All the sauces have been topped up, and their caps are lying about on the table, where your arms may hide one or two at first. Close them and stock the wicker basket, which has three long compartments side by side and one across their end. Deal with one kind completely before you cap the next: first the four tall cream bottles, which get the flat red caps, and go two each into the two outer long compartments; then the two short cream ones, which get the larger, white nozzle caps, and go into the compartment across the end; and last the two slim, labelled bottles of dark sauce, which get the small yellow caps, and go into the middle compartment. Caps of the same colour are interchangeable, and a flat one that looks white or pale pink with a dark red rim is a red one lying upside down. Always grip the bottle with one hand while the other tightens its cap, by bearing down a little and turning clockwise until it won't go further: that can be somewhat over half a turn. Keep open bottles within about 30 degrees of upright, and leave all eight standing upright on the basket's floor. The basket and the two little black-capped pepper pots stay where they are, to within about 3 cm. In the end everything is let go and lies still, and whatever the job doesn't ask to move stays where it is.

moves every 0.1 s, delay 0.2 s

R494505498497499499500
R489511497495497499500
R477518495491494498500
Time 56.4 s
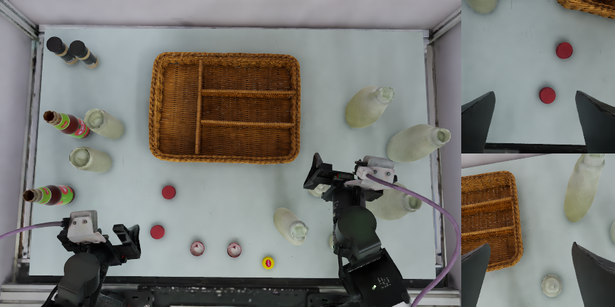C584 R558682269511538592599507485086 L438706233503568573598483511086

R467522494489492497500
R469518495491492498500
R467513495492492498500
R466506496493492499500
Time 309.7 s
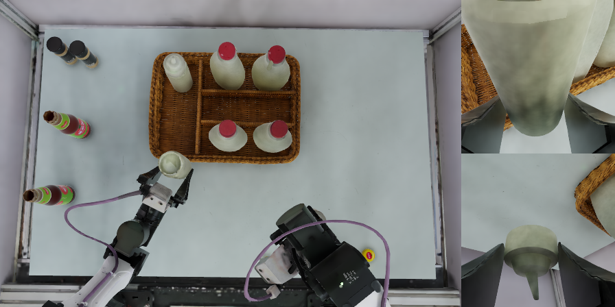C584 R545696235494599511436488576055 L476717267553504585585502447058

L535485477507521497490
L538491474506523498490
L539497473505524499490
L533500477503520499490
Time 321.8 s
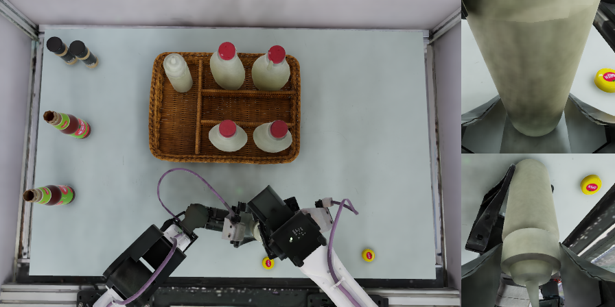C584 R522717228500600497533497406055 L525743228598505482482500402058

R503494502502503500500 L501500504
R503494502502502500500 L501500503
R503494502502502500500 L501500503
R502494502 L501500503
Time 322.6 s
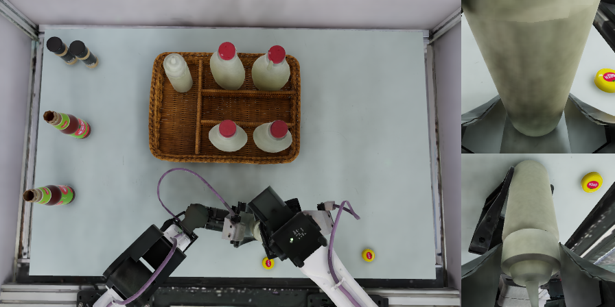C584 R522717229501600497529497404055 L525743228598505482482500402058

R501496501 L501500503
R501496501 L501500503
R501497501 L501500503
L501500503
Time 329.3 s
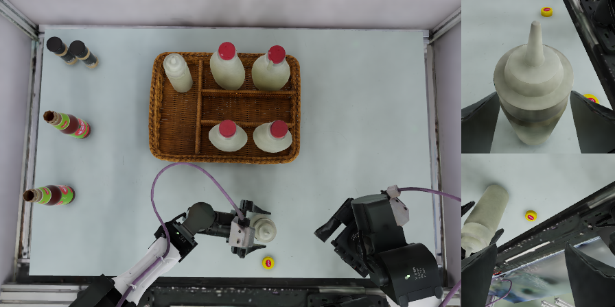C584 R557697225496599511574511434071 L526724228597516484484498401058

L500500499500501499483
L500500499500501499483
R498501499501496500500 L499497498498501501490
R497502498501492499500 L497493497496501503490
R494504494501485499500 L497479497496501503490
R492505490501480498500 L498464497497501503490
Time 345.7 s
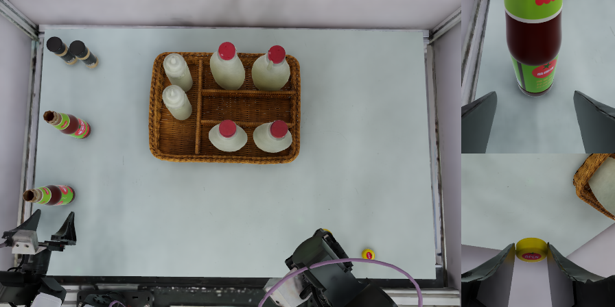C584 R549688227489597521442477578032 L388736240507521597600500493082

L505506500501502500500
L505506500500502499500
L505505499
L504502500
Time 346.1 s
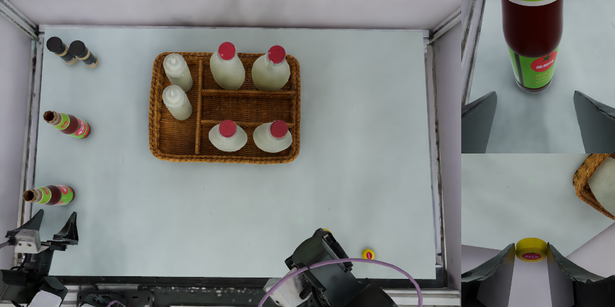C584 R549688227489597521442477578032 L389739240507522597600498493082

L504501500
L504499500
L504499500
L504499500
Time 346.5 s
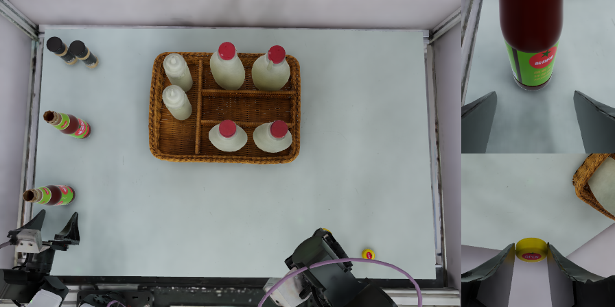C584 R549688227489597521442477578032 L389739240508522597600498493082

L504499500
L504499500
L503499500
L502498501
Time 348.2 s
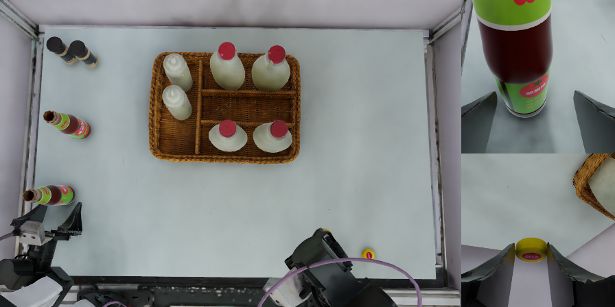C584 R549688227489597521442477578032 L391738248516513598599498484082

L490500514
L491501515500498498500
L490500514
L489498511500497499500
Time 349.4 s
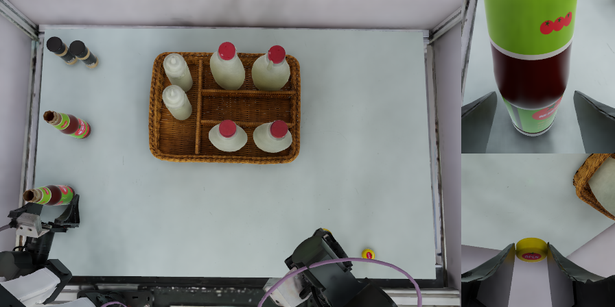C584 R549688227489597521442477578032 L389738253516511598599498484082

hold
hold
hold
L501500500500501500460
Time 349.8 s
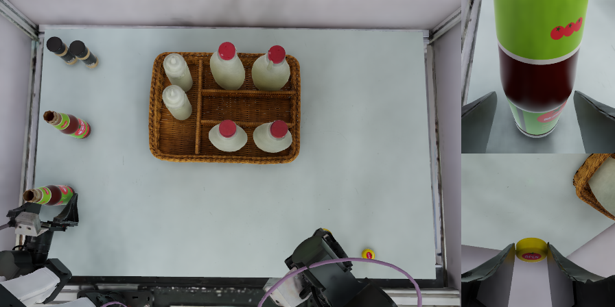C584 R549688227489597521442477578032 L389738253515511598599498485082

L501500500500501500460
L501500500500501500464
L500500500500500500483
L500500499500500500483
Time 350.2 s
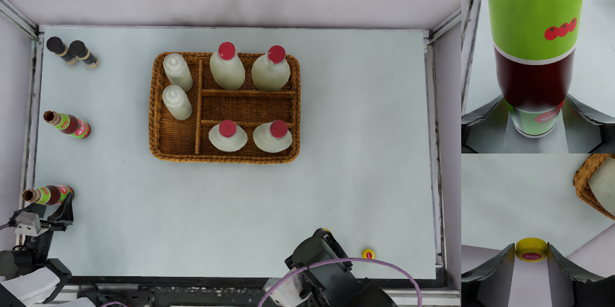C584 R549688227489597521442477578032 L389738253515511598599498485054

L500500499500500500483
L501493500
L501485500
L501468499
L500451500
L499437502503501504490
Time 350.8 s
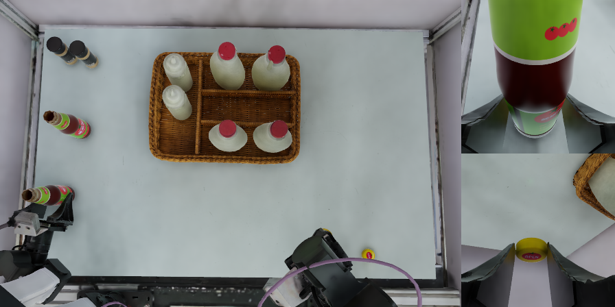C584 R549688227489597521442477578032 L389737252515513598599494486054

L498434503503501503490
L499450502
L501465501
L501481501
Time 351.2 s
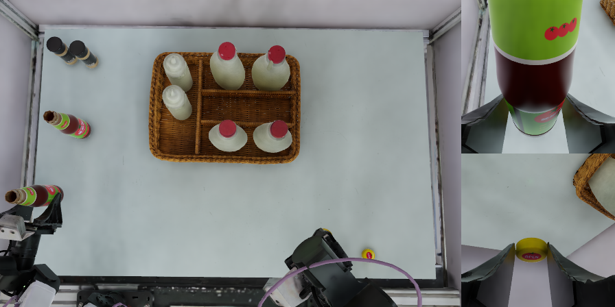C584 R549688227489597521442477578032 L388717253514511598599499486054

L500487502
L499485503502501503490
L497481504504501506490
L496478505506502508490
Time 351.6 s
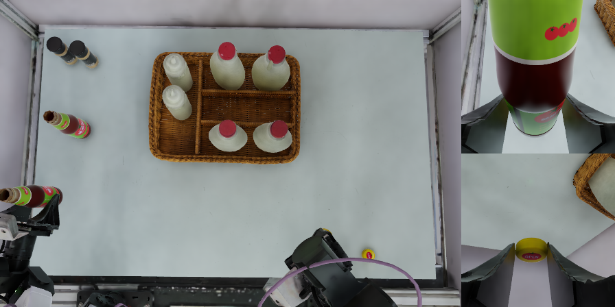C584 R549688227489597521442477578032 L390719252515515598599490486054

L496476506507502509490
L496476505507502509490
L498482504506502508490
L500489502504502505490
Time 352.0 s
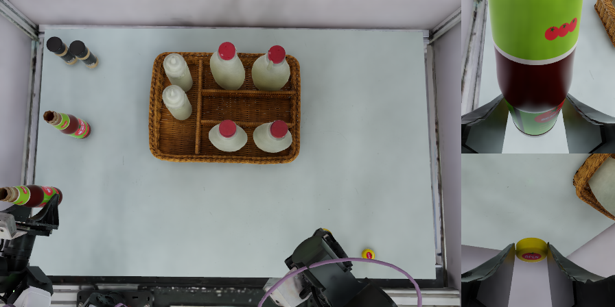C584 R549688227489597521442477578032 L389716252514514598599492487054

L501495501502502503490
L502499500
hold
hold
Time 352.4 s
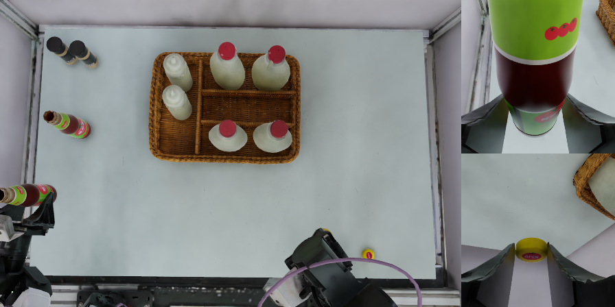C584 R549688227489597521442477578032 L388713253515511598599497486054

hold
hold
hold
hold
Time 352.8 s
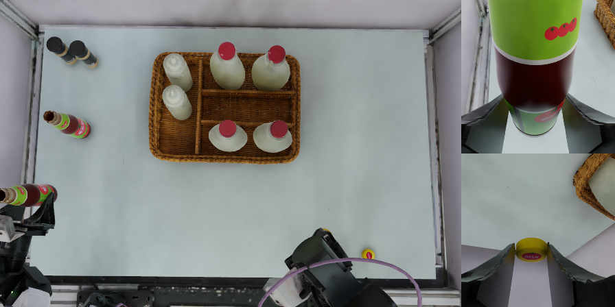C584 R549688227489597521442477578032 L389713253516511598599498484054

R497500500500497500490 L508502501500502499490
R493499500500494499490 L516503502500505499490
R487500500500488499490 L530505503500510499490
R480500500500484498490 L541508503500513499490
R480500501499484498490 L539509500500512499490
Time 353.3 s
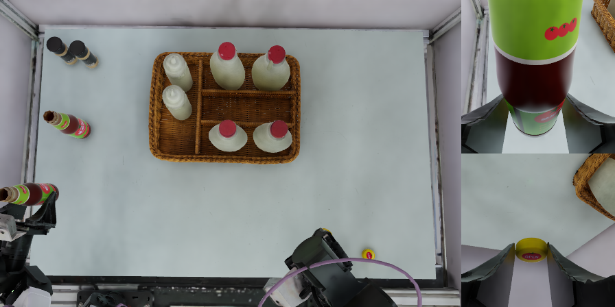C584 R549688227489597521440477577032 L392713254520511597598499480054

R476500501499484498490 L543514498499512498490
R475497502500483499490 L544518496498512497490
R471495501501481499490 L549520496497514497490
R477494500501485500490 L538518495497511497490
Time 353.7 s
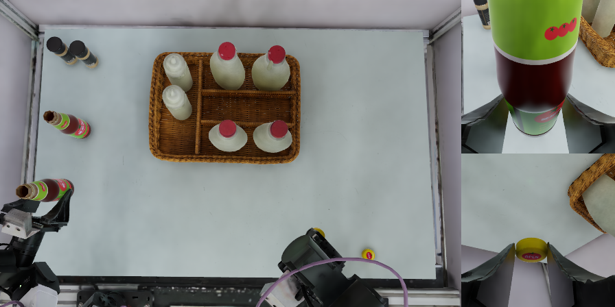C584 R544690227491598517429481568032 L403712256533509594594501466054

R478494500501487500490 L537516494497510497490
R480494500500488500490 L539517493497510498490
R478494500500487501490 L547518493497513498490
R482495500500489501490 L537518493496510498490
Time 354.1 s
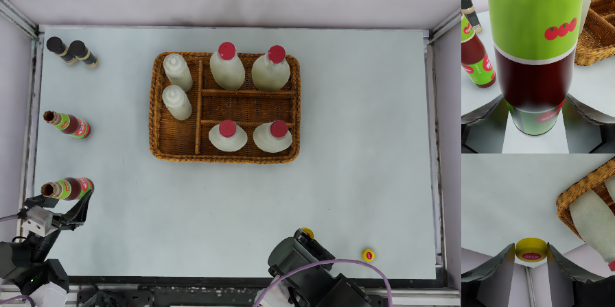C584 R538689227490598516421482558032 L418714257549509587587501451054

R486496499500491500490 L534518493496509498490
R487495499500492501490 L535518492496509498490
R486495499500493501490 L544520491495512498490
R488495499500494501490 L535520492494509498490
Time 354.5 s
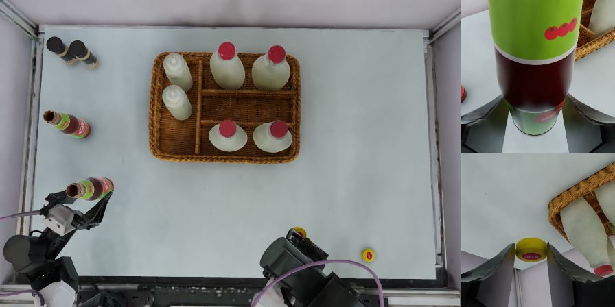C584 R536690227489598515417483554032 L428714256559508580581502441054

R490495499500495501490 L532520492494507498490
R491495499500496501490 L532521492494507498490
R492495499500496501490 L539523491493509498490
R492495499500497501490 L531523491492507498490
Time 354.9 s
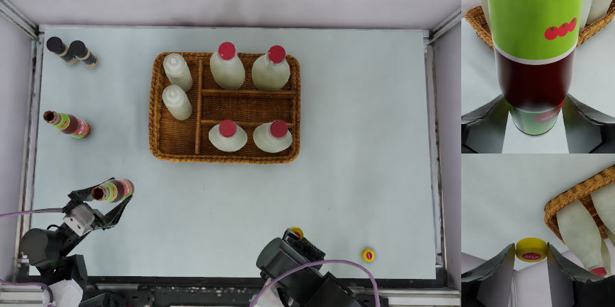C584 R535690227490598515416483552032 L440715255571508570570504429054

R493495499500497501490 L529522491492505499490
R494496499500497501490 L529521491493505499490
R497498498 L537521490493508499490
L530521490492506499490
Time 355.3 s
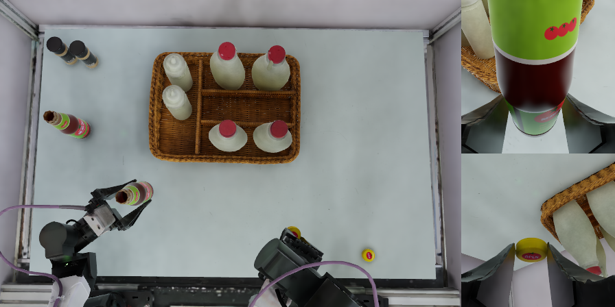C584 R533689228488598516415482550032 L453716253580508559559504420054

L528520490492505499490
L529516491493505500490
L536517490493507500490
L529516491493505500490
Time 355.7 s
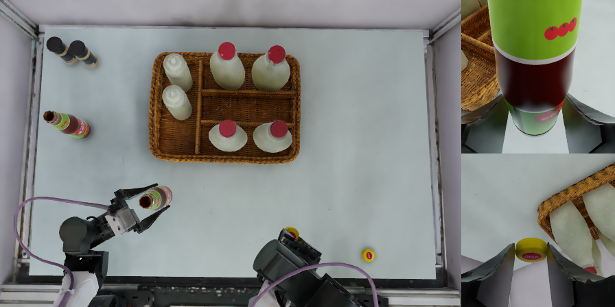C584 R532688227487598515415481549032 L466719248589510545545502411054

L527512494494505500490
L528508497496505500490
L536507496496507500490
L530506496496505500490
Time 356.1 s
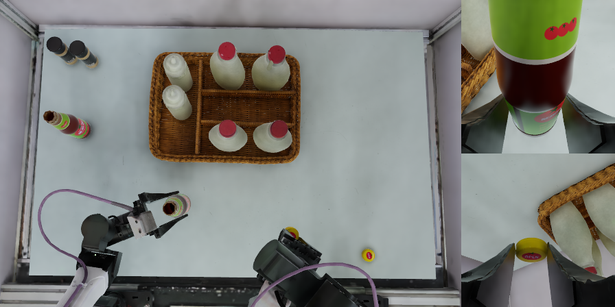C584 R532688227487598515415481549032 L478722244594512533533500406054

L529506496496504500490
L529506496497504501490
L537506495497507501490
L529506495497505501490
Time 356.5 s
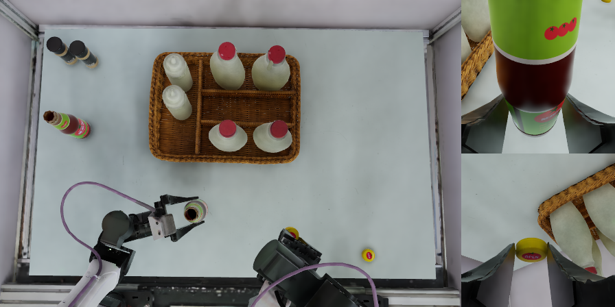C584 R532688227487598515415481549032 L487723241597512523523499403054

L528507495497505500490
L529508495497504500490
L537509492497507500490
L531507493497505501490
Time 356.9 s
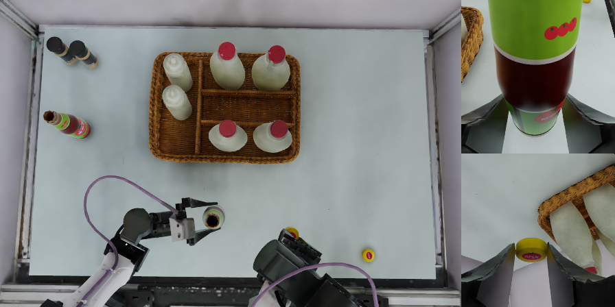C584 R532688227487598515415481549032 L498724237599513510511499401054

L529506493498505500490
L530506494498505500490
L537509491497507500490
L530509491496505501490
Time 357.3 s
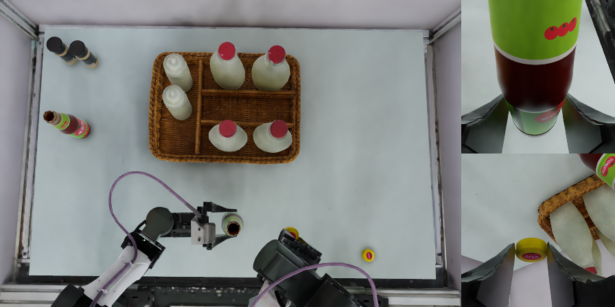C584 R532688227487598515415481549032 L510725232599513496496499400054

L529509491497505501490
L529508492497505501490
L537510490497508500490
L528510490497506501490
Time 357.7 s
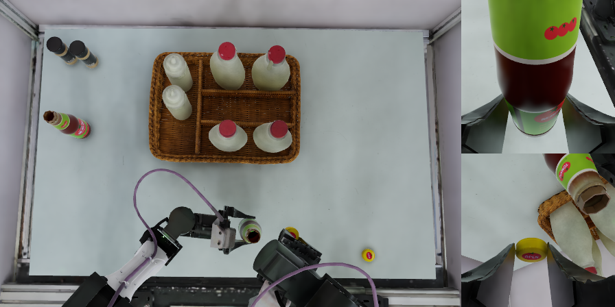C584 R532688227487598515415481549032 L521727228598512485485499401054

L526510490498506500490
L522507492498505499490
L523505495499505498490
L516512494498504499490
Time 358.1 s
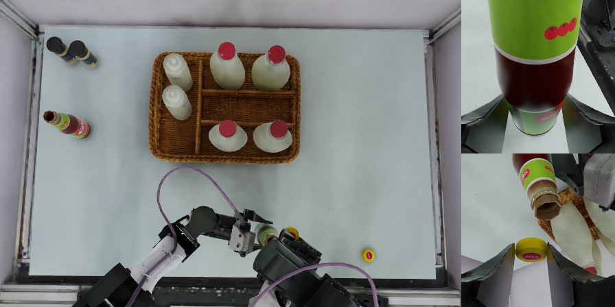C584 R532688227487598515415481549032 L529729225597512477477499403054

L507516495498502500490
L501519498497500501490
L500517500497499501490
L499514500497499501490
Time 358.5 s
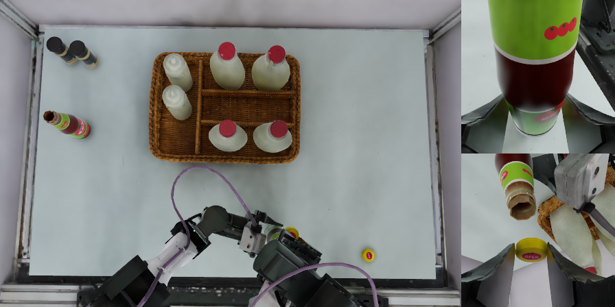C584 R532688227487598515415481549032 L534733223596511473473500404054

L499511500497499501490
L499510500497499501490
L499511500497498501490
L498512500497498501490
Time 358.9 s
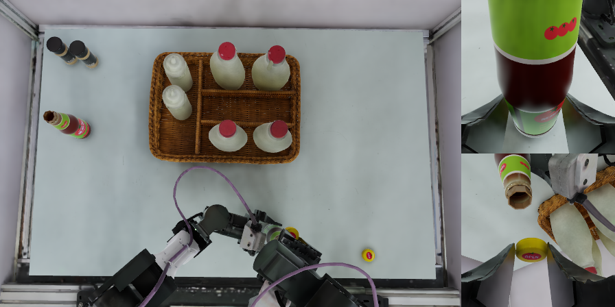C584 R532688227487598515415481549032 L534736223595512473472499404054

L498509500497498501490
L498507500497498502490
L498505500497498502490
L498504500497498501490
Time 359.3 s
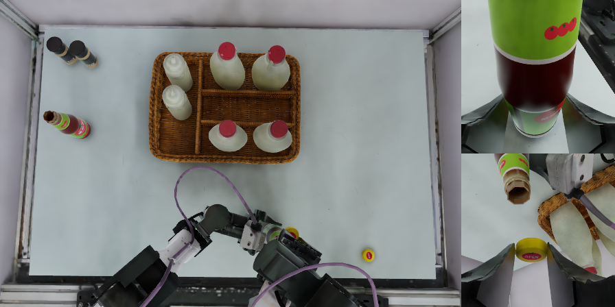C584 R532688227487598515415481549032 L534737223595512472472499404054

L498504500497498501490
L498504500497498501490
L498505500497498502490
L498506500498498502490
L498506500498498502490
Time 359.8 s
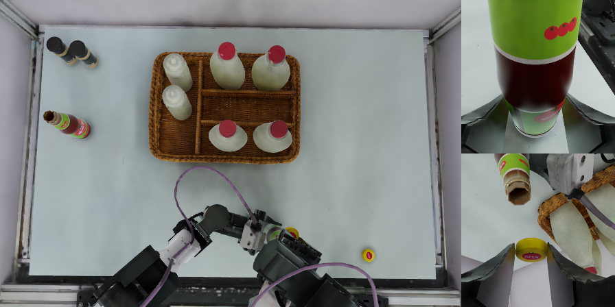C584 R532688227487598515415481549032 L534737223595511473473498404054

L498505500
L498505500
L498504500
L498503499
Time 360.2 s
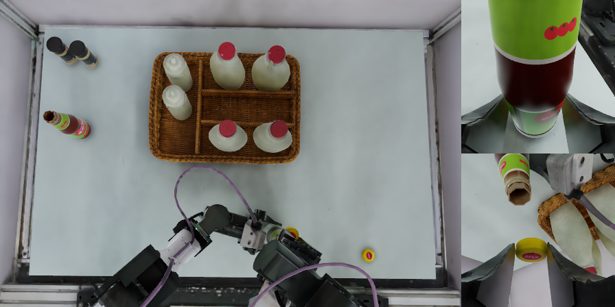C584 R532688227487598515415481549032 L534738223596512473474497404054

L498503498
L499501499
hold
hold
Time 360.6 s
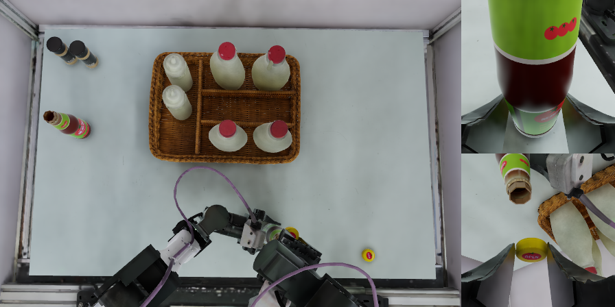C584 R532688227487598515415481549032 L533738223596512474474496403054

R501502496499501499490
R501505492497501499490
R497508489496501498490
R494512487494500497490
R492518488493500496490
R492523490492501495490
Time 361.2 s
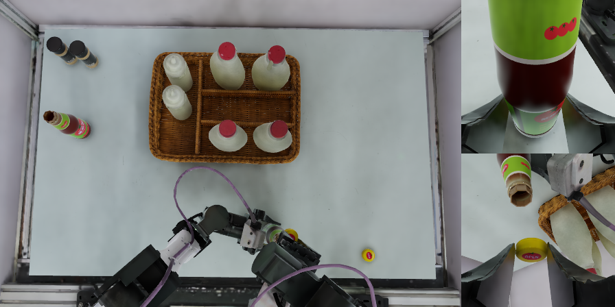C584 R531689225488598513414483548032 L533738223596512474474496403054

R496527492491501493490
R500529492490501492490
R502524493492501494490
R503521494493501494490
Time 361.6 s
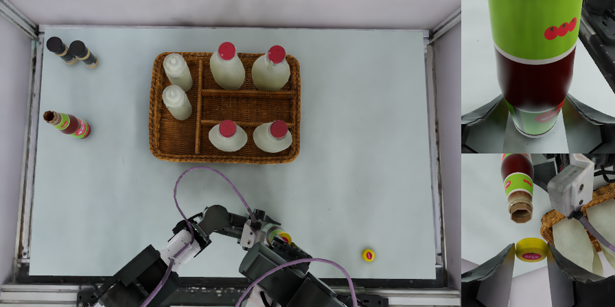C584 R529695224494600507413491549032 L533738223596512474474496403054

R504519494493501495490
R503516495494501495490
R504517494494501496490
R504516494495501496490
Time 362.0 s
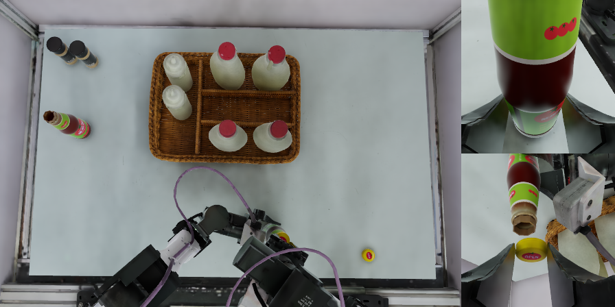C584 R529698224497600504413496549032 L533738223596512474474496403054

R505515494496501497490
R503514495497501498490
R502514496497501499490
R502513497
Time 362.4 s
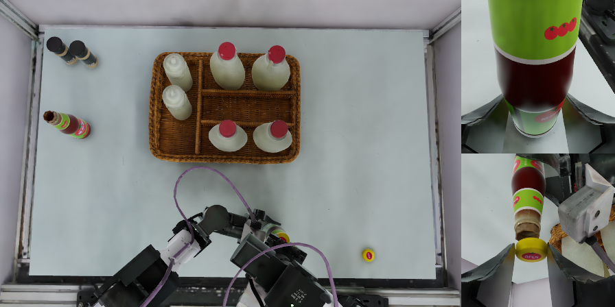C584 R529700223500600502413499549032 L533738223596512474474496403054

R502513497
R502513496
R502511496
R502510498
